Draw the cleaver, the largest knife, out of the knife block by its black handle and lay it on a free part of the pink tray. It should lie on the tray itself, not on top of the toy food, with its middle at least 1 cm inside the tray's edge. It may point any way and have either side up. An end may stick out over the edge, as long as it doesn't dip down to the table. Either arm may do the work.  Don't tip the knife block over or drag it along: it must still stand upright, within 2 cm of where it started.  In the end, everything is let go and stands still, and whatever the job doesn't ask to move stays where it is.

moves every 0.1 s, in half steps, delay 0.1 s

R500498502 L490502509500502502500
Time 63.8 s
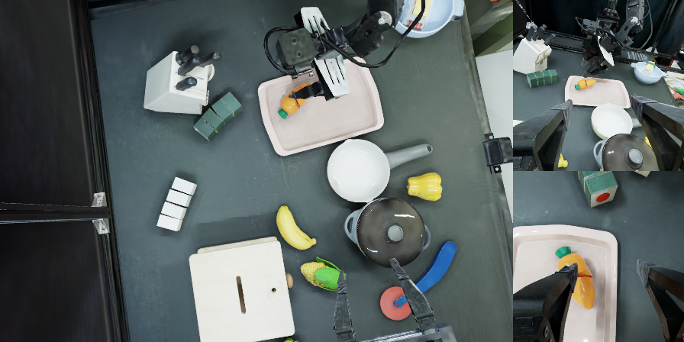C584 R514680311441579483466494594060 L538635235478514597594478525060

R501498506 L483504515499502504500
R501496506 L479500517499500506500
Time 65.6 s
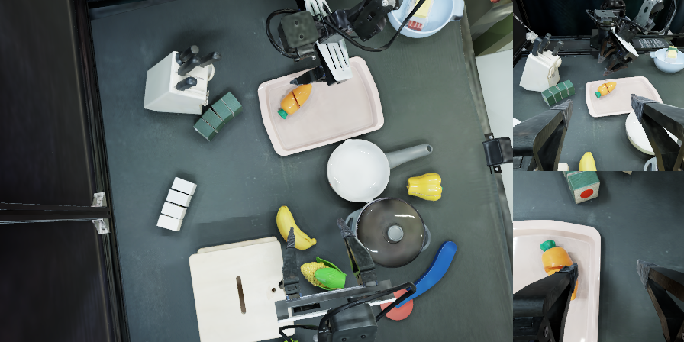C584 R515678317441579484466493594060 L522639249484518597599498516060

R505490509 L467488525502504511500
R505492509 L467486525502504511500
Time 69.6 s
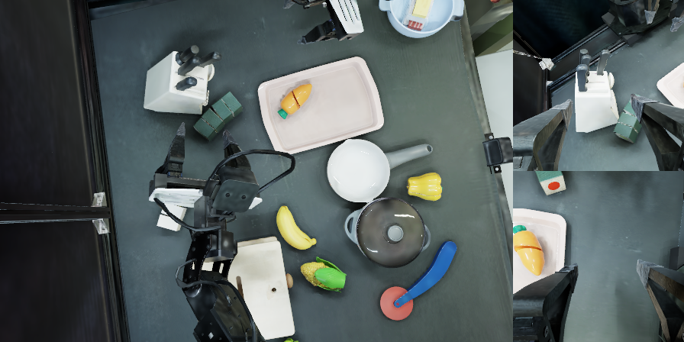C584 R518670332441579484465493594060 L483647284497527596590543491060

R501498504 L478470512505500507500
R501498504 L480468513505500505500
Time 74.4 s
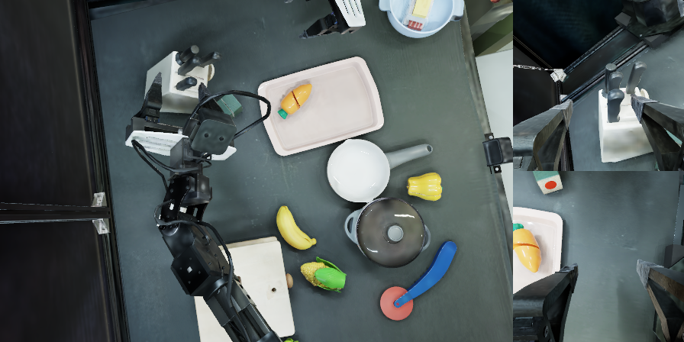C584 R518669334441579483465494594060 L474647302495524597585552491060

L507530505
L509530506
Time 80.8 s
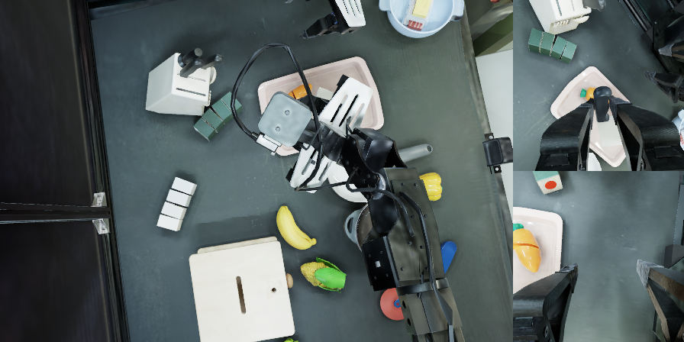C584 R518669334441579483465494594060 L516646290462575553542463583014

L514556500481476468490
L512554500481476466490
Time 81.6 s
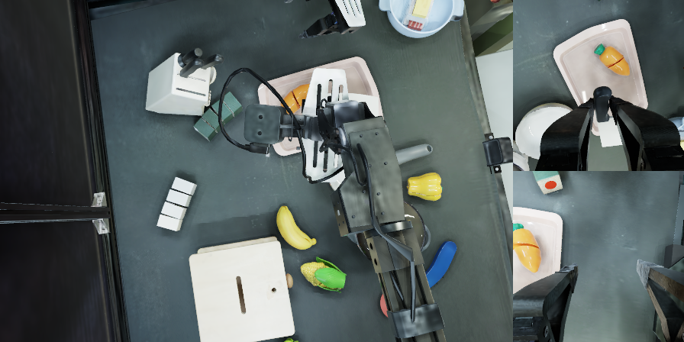C584 R518669334441579483465494594060 L523660288488595527501473596014

L498554498478480464490
L497556495478480464490
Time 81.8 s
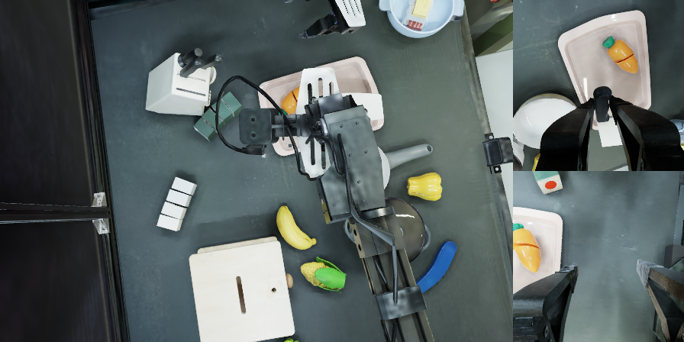C584 R518669334441579483465494594060 L525664288497598521492479597014

L492540497486486475490
L490536498487490480490
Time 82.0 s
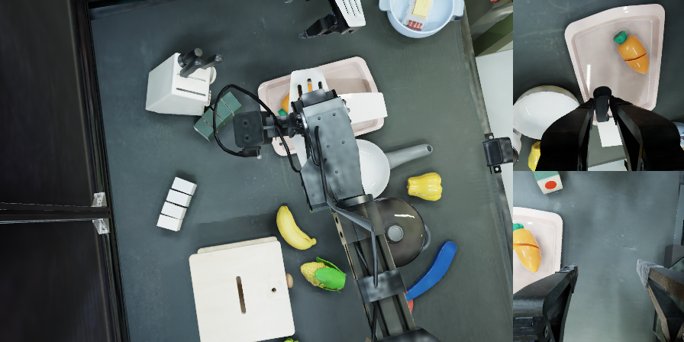C584 R518669334441579483465494594060 L525667287506599515485486598014

L492534501489490480490
L492538499487490480490
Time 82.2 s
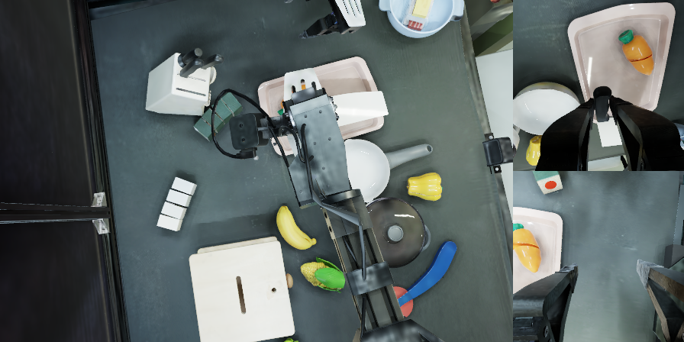C584 R518669334441579483465494594060 L526669288512598513481489598014

L488532496490492484490
L488530496492494488490
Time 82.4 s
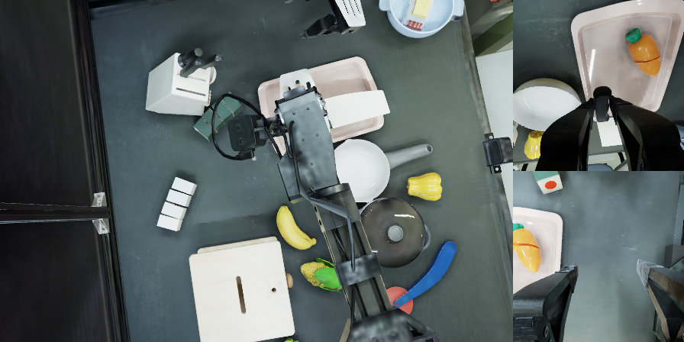C584 R518669334441579483465494594060 L526671287518598510478494597014

L488528498493496491490
L490530498493498493490
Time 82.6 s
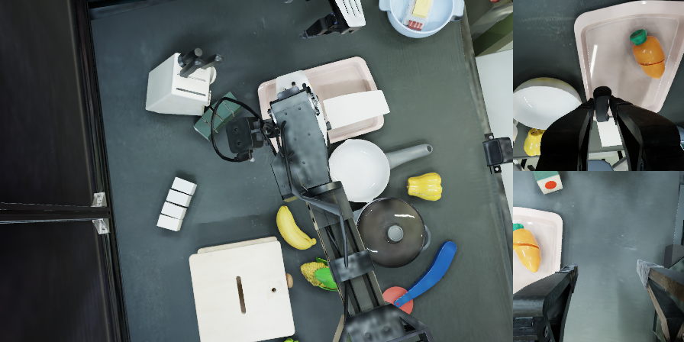C584 R518669334441579483465494594060 L527672287521597509476496597014

L488530498493498493490
L486526500495498495490
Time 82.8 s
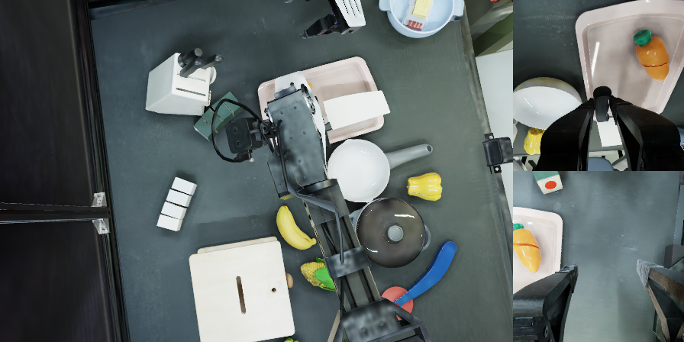C584 R518669334441579483465494594060 L527674287523597508476498597014

L486520500
L484516497
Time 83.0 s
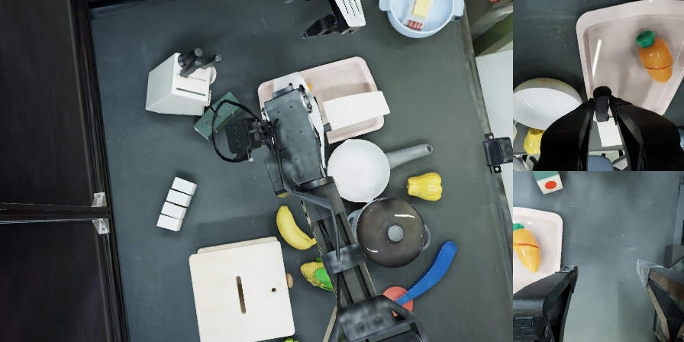C584 R518669334441579483465494594060 L527675287524597507476499597014

L486514498
L486514498
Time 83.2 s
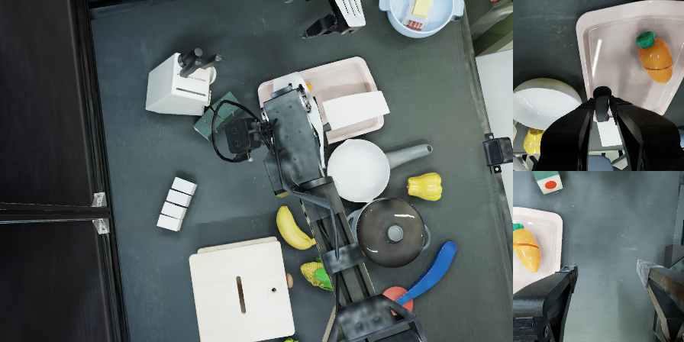C584 R518669334441579483465494594060 L527675287525597507476500597014

L484514497
L486512498
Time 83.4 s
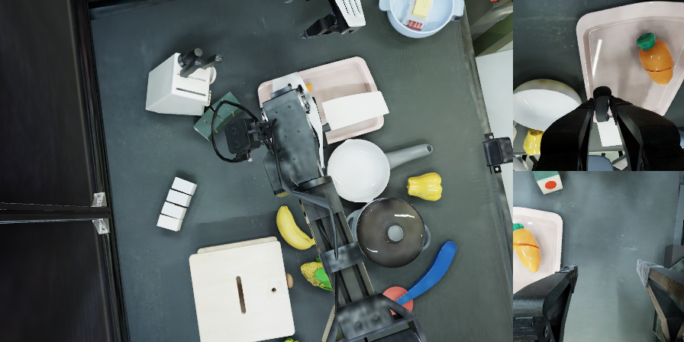C584 R518669334441579483465494594060 L526676287525597506475500597014

L492506499
hold
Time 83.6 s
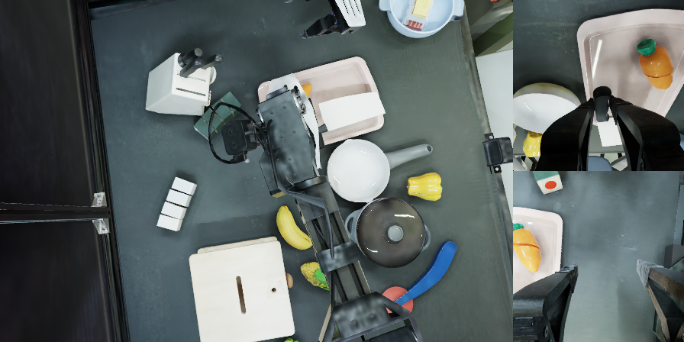C584 R518669334441579483465494594060 L525676287525597506475500597014

hold
hold
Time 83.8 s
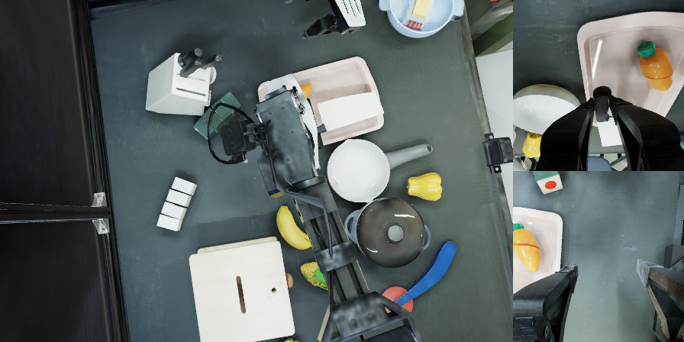C584 R518669334441579483465494594060 L525677287525597506475501597014

hold
L499508508
L497516516502504500490
L497530518504514499490
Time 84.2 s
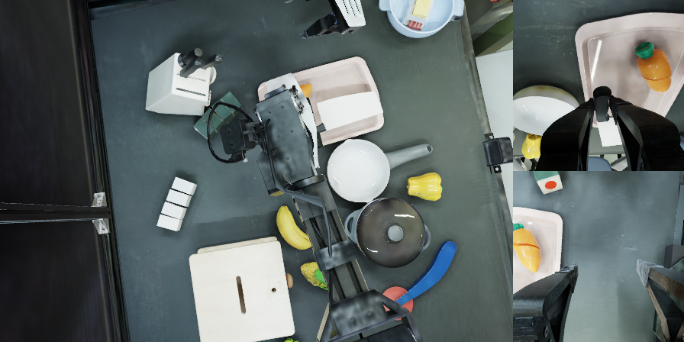C584 R518669334441579483465494594060 L525677288525597506475500597014

L497538516505522497490
L496534512505520497490
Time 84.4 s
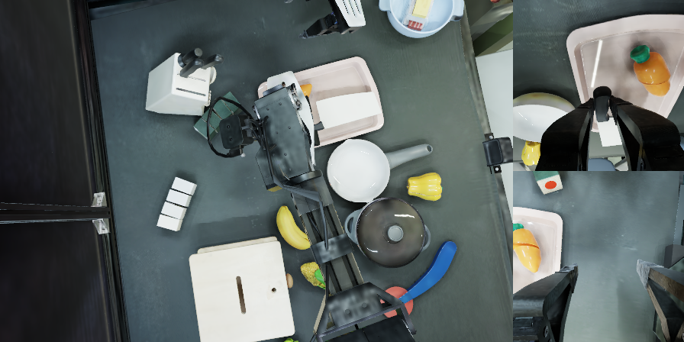C584 R518669334441579483465494594060 L524680289525597506480499598014

L499530508503512496490
L495524505502506498490
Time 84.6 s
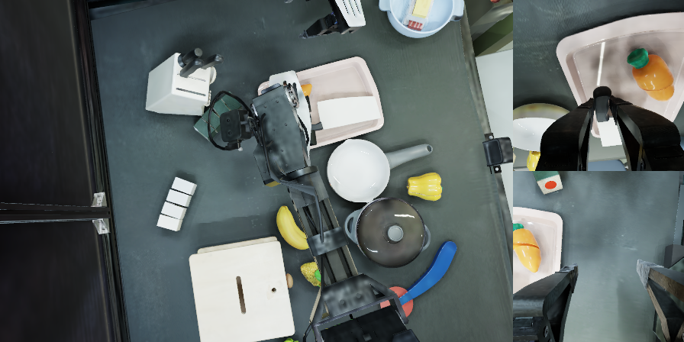C584 R518669334441579483465494594060 L524684290526596505486498599014

L495522503502504498490
L497514504
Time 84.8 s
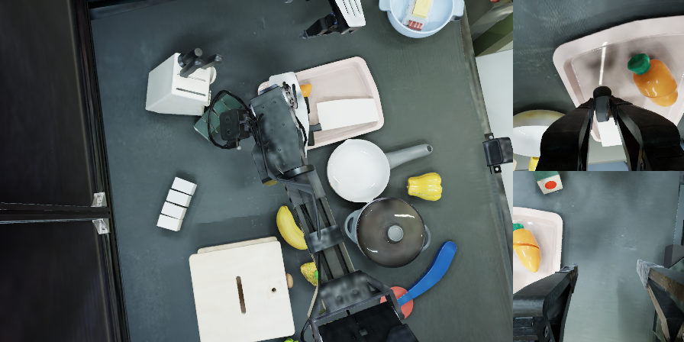C584 R518669334441579483465494594060 L524686290527596505489498599014

L500512502
L498514500
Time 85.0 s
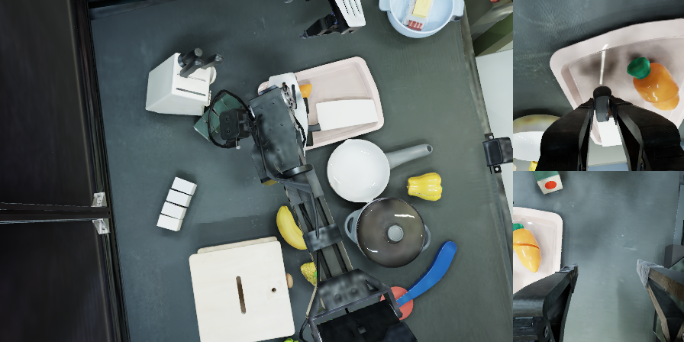C584 R518669334441579483465494594060 L524687291527596505489497599014

L498516500
L501516496
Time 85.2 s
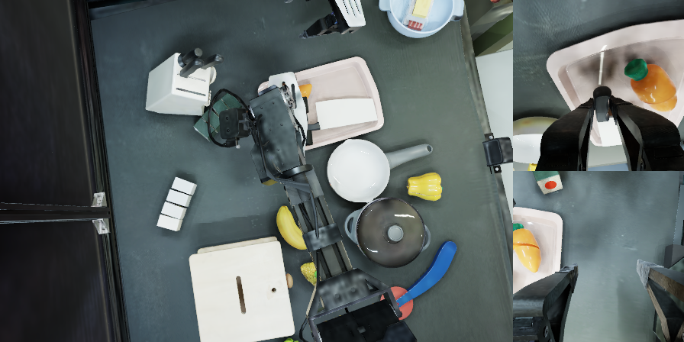C584 R518669334441579483465494594060 L524688291527596506489496599014

L501518496
L499514496498500500514
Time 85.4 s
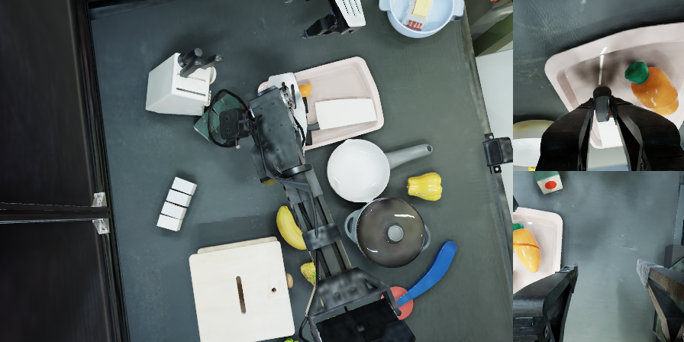C584 R518669334441579483465494594060 L524689291527596506489496599014

L501512492498500500512
L503506494498500500510
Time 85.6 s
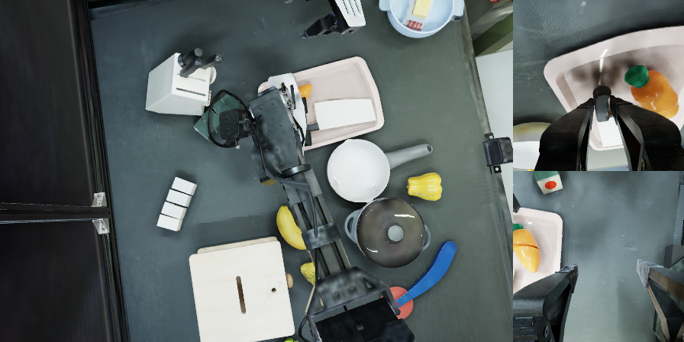C584 R518669334441579483465494594060 L524690291527596506489496599020

L503504494
L501500496
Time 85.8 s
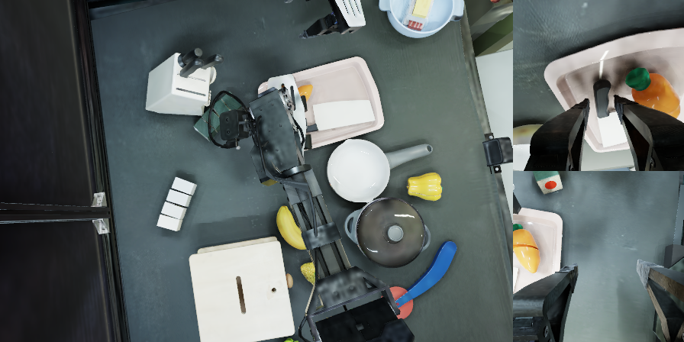C584 R518669334441579483465494594060 L524690291527596506489497599025

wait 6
L498486500
L496472497
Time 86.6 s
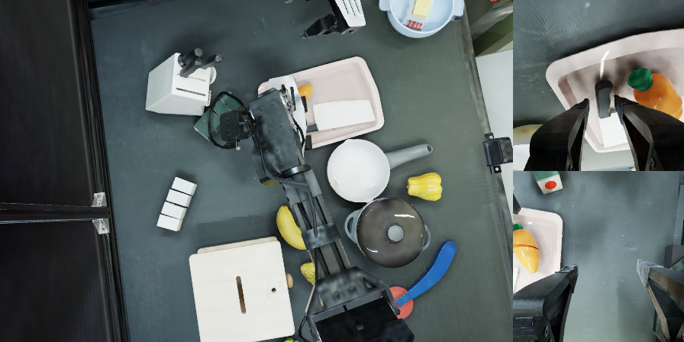C584 R518669334441579483465494594060 L524690291527596505489497599025

L492444485502500500519
L488414476504500501519
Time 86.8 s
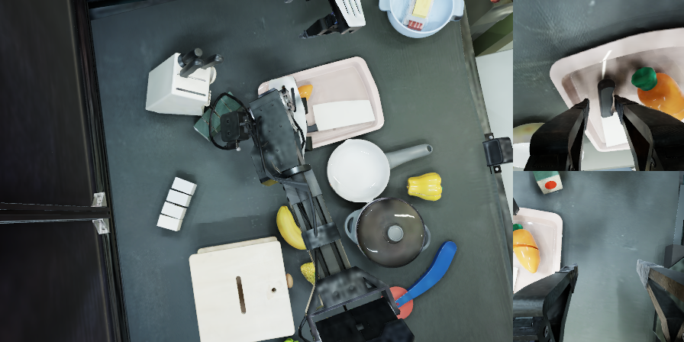C584 R518669334441579483465494594060 L524690290528596504490499599029

L484394461506498501527
L486396449504498501518
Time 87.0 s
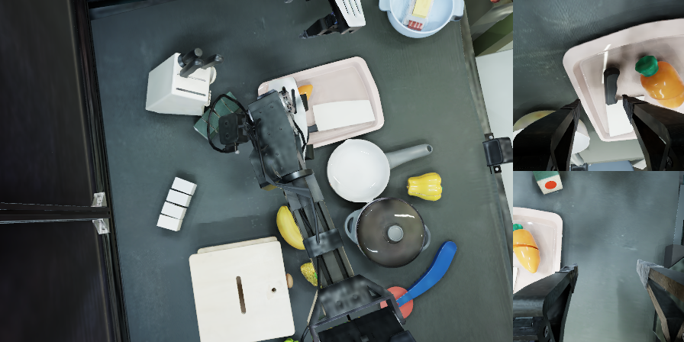C584 R518669334441579483465494594060 L524684287528596504490499599047

L489422454504498501510
L494444464
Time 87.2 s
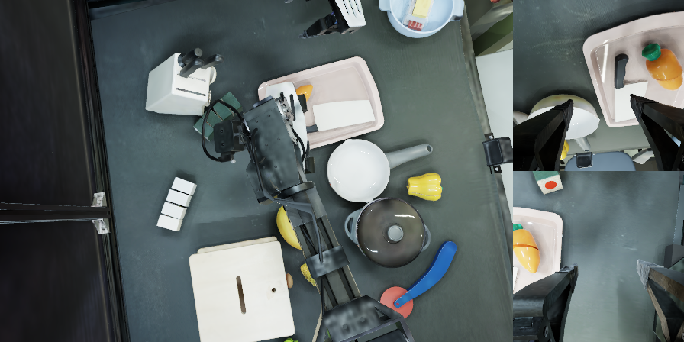C584 R518669334441579483465494594060 L523676282528596504489499599059

L497466483
L497478493
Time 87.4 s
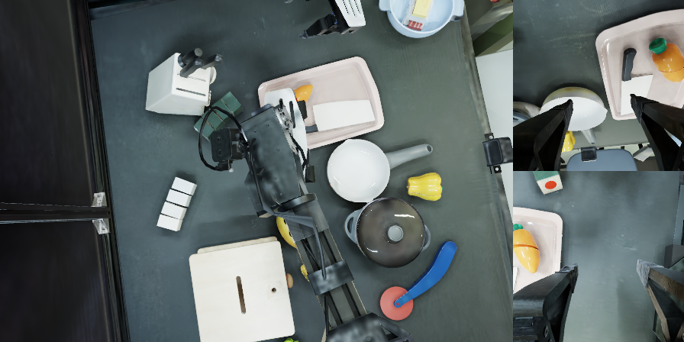C584 R518669334441579483465494594060 L522673279528596504489499599059

L498484500
L496486501
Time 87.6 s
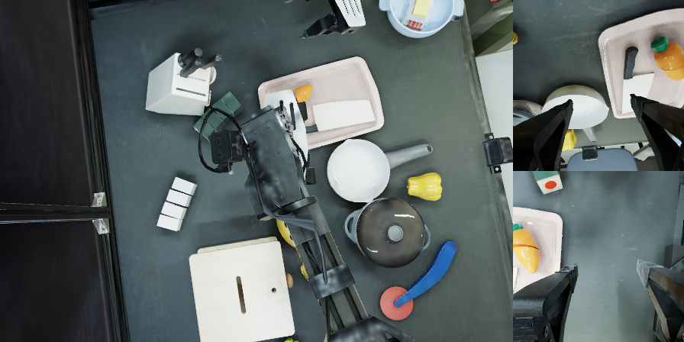C584 R518669334441579483465494594060 L522672279528596504489499599059

L496486501
L496486501
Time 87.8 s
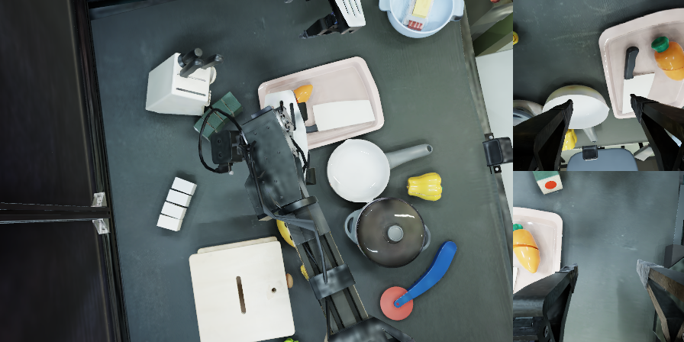C584 R518669334441579483465494594060 L522672279528596504489499599059

L496488501
L498492502
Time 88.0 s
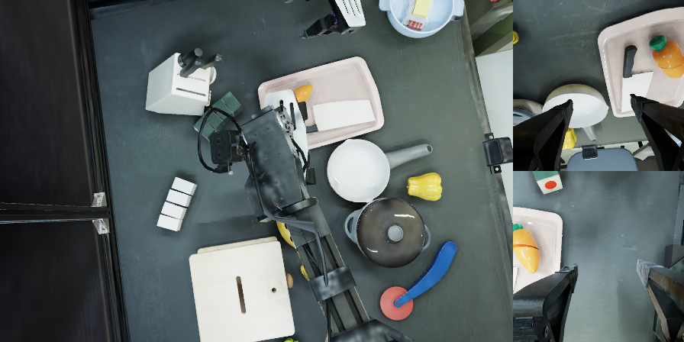C584 R518669334441579483465494594060 L522671279528596505489498599059

L500496502
hold
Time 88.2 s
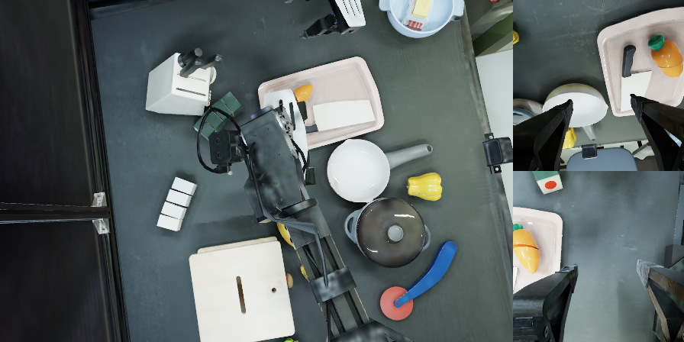C584 R518669334441579483465494594060 L522671279528596505489498599059

hold
hold
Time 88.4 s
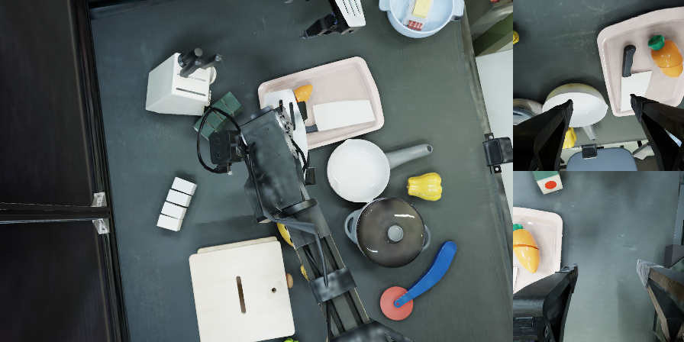C584 R518669334441579483465494594060 L522671279528596506489497599059

hold
hold
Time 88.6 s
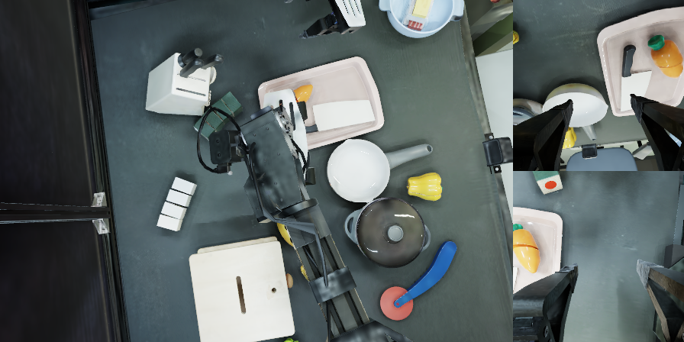C584 R518669334441579483465494594060 L522671279528596506489497599059

hold
hold
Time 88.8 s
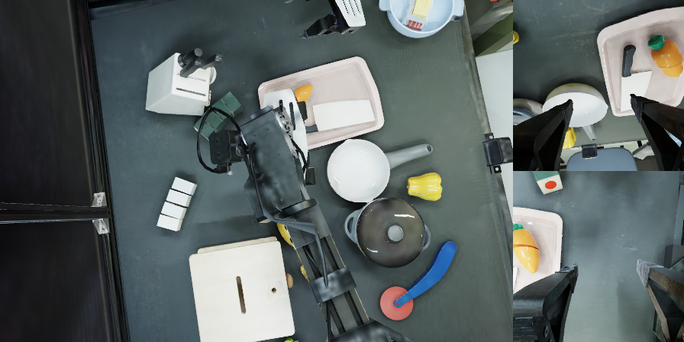C584 R518669334441579483465494594060 L522671279528596506489497599059

hold
hold
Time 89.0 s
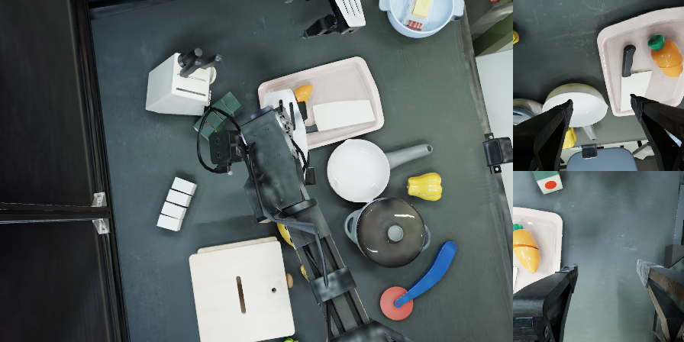C584 R518669334441579483465494594060 L522671279528596506489497599059

hold
hold
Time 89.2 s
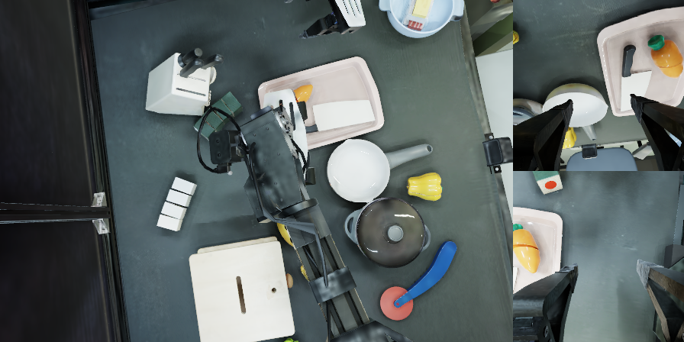C584 R518669334441579483465494594060 L522671279528596506489497599059

done
